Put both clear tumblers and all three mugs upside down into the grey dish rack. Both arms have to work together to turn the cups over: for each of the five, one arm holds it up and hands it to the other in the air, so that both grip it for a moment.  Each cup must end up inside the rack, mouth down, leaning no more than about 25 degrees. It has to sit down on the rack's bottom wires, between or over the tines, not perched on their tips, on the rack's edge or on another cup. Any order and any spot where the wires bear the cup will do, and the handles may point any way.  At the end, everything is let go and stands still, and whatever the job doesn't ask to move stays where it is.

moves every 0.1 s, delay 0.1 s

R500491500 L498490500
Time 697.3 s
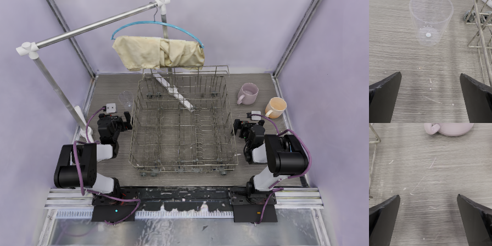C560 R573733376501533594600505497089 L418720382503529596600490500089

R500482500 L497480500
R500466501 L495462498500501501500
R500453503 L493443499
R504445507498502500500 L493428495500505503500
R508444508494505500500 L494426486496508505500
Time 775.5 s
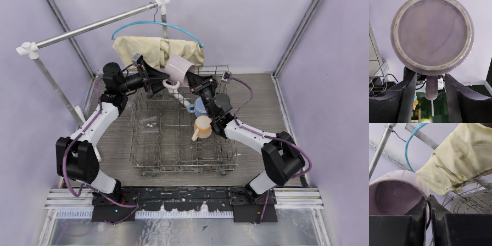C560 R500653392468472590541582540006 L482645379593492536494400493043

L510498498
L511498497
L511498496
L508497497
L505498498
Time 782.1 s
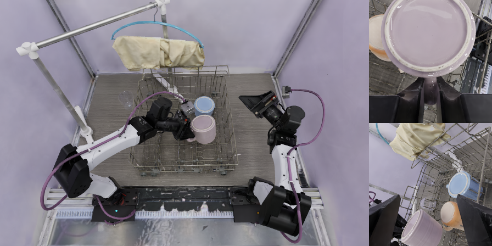C560 R557668369448500586549582530088 L506691344587547514531470410015

R501497500 L501505484512508508490
R500497499 L501503486511507506490
R499498499 L500503488510506506490
R499498499 L501501488508505504490
R499498499 L501502487507506505490
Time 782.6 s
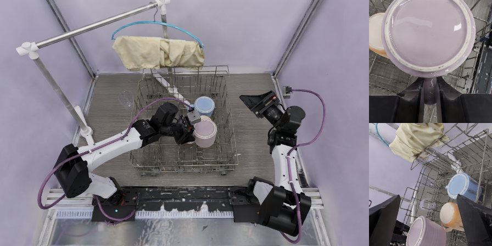C560 R557668369449500586550582529088 L506695342582554516527488405015

L501503487507506505490
L501503488506505504490
L501501489504504503490
L500499490501503501490
L500499491
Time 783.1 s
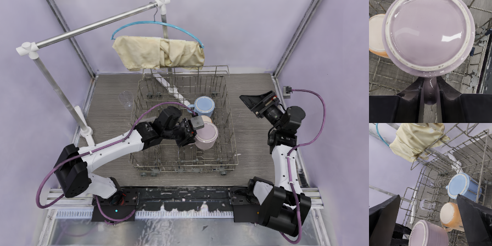C560 R557668369449500586550582529088 L507696341580557518524498403015

L500498490
L500498490499503499490
L500498490
L500497492
L500496494
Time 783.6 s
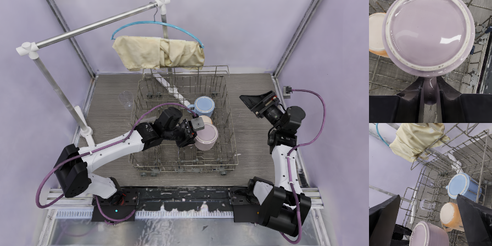C560 R557668369449500586550582530088 L507697340579558518523498403015

L500495496
L501496497
L501498497
L501500498
hold
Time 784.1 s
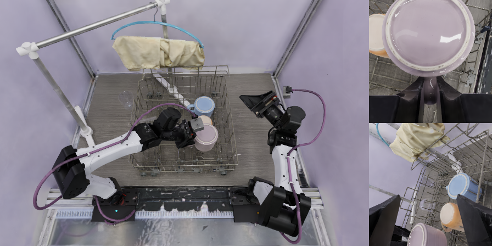C560 R557668369449500586550581530088 L506696339580557516522498402015

hold
hold
hold
L501510501
L501520501501499501490
L501531501
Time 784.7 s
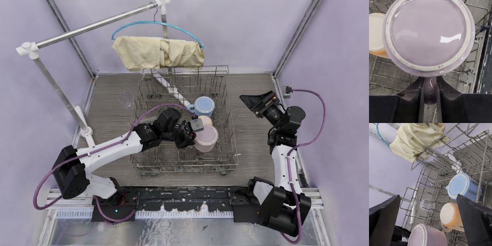C560 R557668369449500586550581530088 L506697338580558516521497402015

L502534502
L504532506503499499490
L506531509504498498490
L507528511504498498490
L507526510503498499490
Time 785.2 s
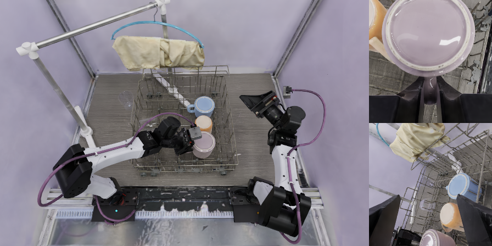C560 R557668369449500586550581530088 L505709336580559514520497402015

L506522510503498499490
L506519510503498499490
L505517509503498499490
L504516509503498500490
L503512508502498500490
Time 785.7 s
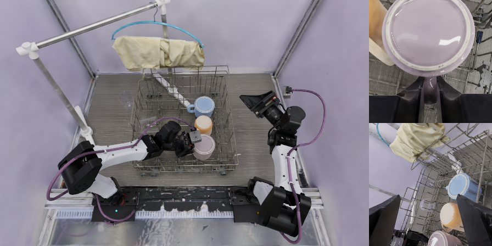C560 R557668369449500586550581530088 L505716337580558515520497402015

L503509508
L502509507502498501524
L501509507501498501524
L500510506501498502521
L496516502499498505500
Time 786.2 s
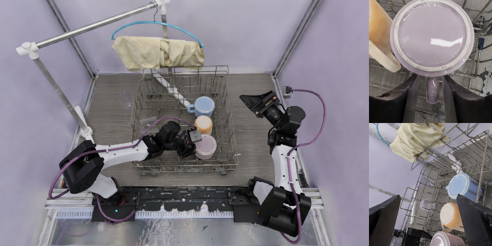C560 R557668369449500586550581530088 L508715338583553517520500402037

L494519501498498506500
L493518500497498507500
L493515500498498506500
L493510499498499505500
L494507499499499504500
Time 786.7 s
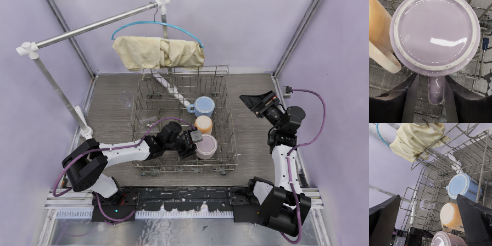C560 R557668369449500586550581530088 L508717339582555518521500402038

L492498497498500503500
L489488497
L485474495
L483456497
L485434499502500497500
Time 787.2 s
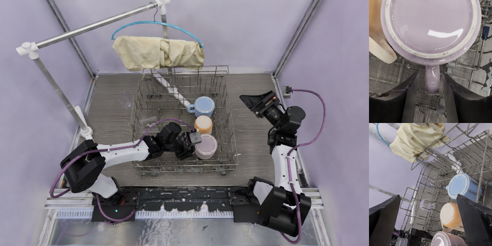C560 R557668369449500586550581530088 L504718337578560516521498402038

L485423500502499496500
L476428503500501500500
L465438504498502505500
L456464510495503510540
L451486510494505513540
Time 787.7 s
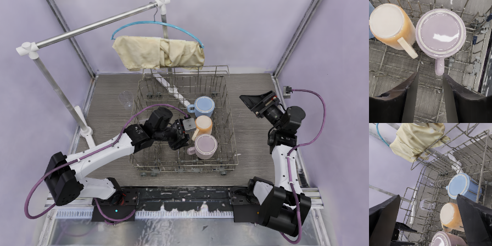C560 R557668369449500586550581530088 L498693341579558520523503403043

L452501507493507514539
L455507507492509515513
L460507510493509514508
L463505512494509513500
L463506514494509513500
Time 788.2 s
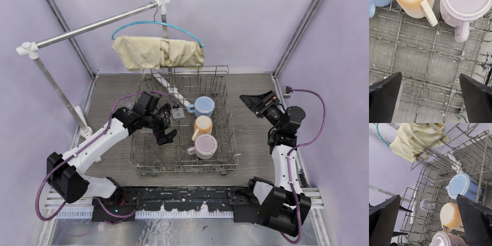C560 R557668369449500586550581530088 L480692349566573515521502402087

L464505516494509513500
L466505517494508513500
L466507519494507513500
L466508520494506514500
L467508521495505515500
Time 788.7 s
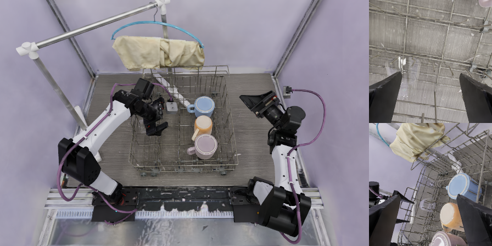C560 R557668369449500586550581530088 L468696359553585507515499401087

L469508520495504515500
L472507516495503513500
L475504514496502511500
L478502511497502509500
L484499505497501506500
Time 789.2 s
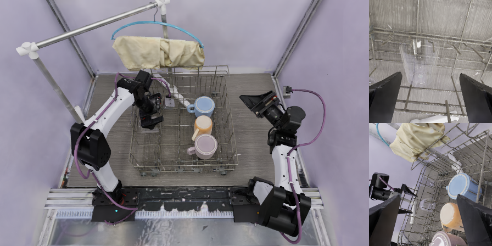C560 R557668369449500586550581530088 L459700369538592502511497401087

L487499503497501505500
L488498503497500505500
L488498505497499504500
L488499505497499504500
L488499504497499504500
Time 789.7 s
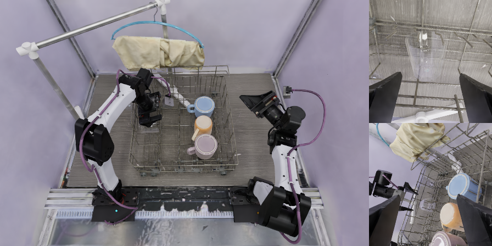C560 R557668369449500586550581530088 L456702372532595500509497400087

L488499503497499504500
L490498503498499503500
L491498501498499502500
L493497499
L494496498
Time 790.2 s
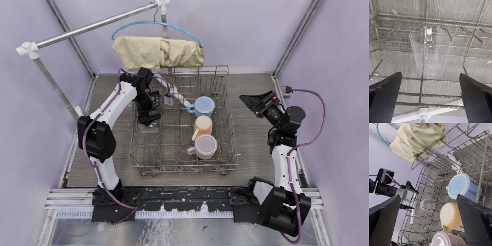C560 R557668369449500586550581530088 L454703374528596500509497400087

L495495498
L495495498
L496496498
L498498498
L500500497
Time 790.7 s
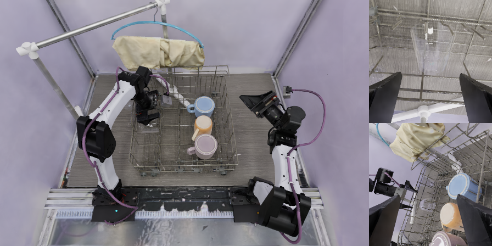C560 R557668369449500586550581530088 L452702375527596500510497401087

L501500498
hold
hold
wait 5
R496499499503500498500 L504509500499500497500
R491498497505501496500 L507518500499499495500
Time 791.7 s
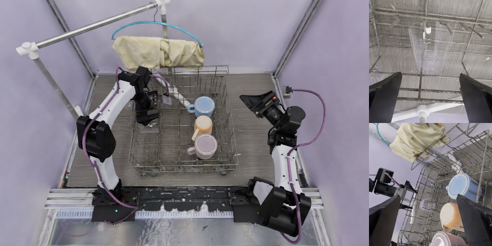C560 R557668369449499586550581530088 L452702374527596498510495401087

R485497495509502493500 L510529501499499493500
R480498493512503490500 L511538501499499492500
R477500493515505487500 L512536503501499493500
R476500494517508485500 L512533506502498493500
R475500495519510484500 L512528507503498494500
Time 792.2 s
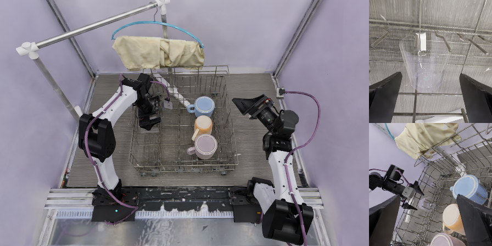C560 R548665365447493584555573541088 L455712373533594495510491401087

R476499496520511483500 L512526506502498495500
R479499498520513482500 L510523504501498497500
R481499500521515482500 L509522503500498498500
R481500500521515482500 L506517501
R482499500521516482500 L505513499
